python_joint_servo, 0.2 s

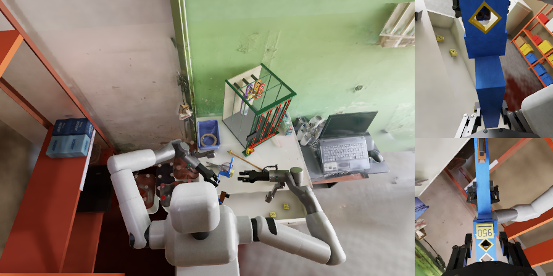R joints -51 64 50 -121 -103 -44 -62, 272 -199 202, 18 94 -28, -76 31 57, 42. L joints -105 22 127 -89 -102 13 -64, 267 -81 133, -59 -72 -37, -75 33 57, 30. Camera -133 -25 1241, 52 -1 -85, -5 -100 -1
right.servo_j([-0.883, 1.118, 0.866, -2.116, -1.796, -0.759, -1.076])
right.gripper.move(0.042)
left.servo_j([-1.832, 0.378, 2.218, -1.550, -1.776, 0.226, -1.122])
left.gripper.move(0.030)

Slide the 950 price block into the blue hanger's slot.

right.servo_j([-0.890, 1.109, 0.879, -2.108, -1.810, -0.763, -1.097])
left.gripper.move(0.000)
